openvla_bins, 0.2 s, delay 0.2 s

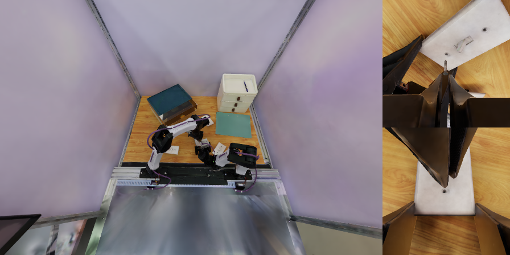R 76 149 988, -25 -62 74, 96 -24 12, 69. L 64 104 957, -1 52 86, 48 -75 46, 5. Camera 954, 0 -50 -86

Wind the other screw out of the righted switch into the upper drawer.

128 128 128 128 128 128 167 123 108 119 135 143 152 0
